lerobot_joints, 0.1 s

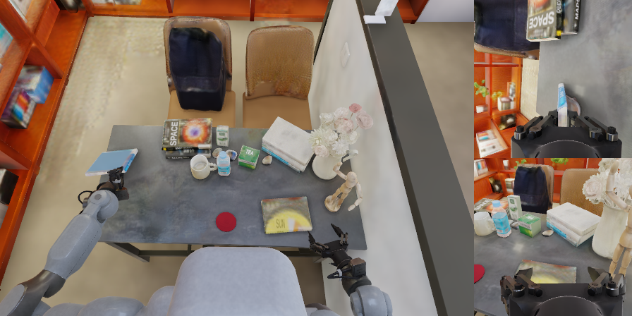R joints 43 -62 -106 139 42 -19 -17, 302 -326 235, 80 23 -55, 28 -96 0, 89. L joints 51 -26 -2 -94 26 24 24, 573 456 139, 77 10 -63, -62 -8 -78, 15. Camera 45 -37 1296, 45 1 -89, 1 -100 0
{"right_j1.pos": 43.1, "right_j2.pos": -61.7, "right_j3.pos": -105.6, "right_j4.pos": 139.2, "right_j5.pos": 41.6, "right_j6.pos": -18.6, "right_j7.pos": -17.1, "right_grip.pos": 100, "left_j1.pos": 51.0, "left_j2.pos": -26.5, "left_j3.pos": -2.3, "left_j4.pos": -94.1, "left_j5.pos": 25.9, "left_j6.pos": 23.7, "left_j7.pos": 24.2, "left_grip.pos": 17}

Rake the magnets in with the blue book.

{"right_j1.pos": 43.1, "right_j2.pos": -61.7, "right_j3.pos": -105.6, "right_j4.pos": 139.2, "right_j5.pos": 41.6, "right_j6.pos": -18.6, "right_j7.pos": -17.1, "right_grip.pos": 100, "left_j1.pos": 60.3, "left_j2.pos": -21.6, "left_j3.pos": -5.2, "left_j4.pos": -99.7, "left_j5.pos": 21.7, "left_j6.pos": 25.3, "left_j7.pos": 19.0, "left_grip.pos": 0}
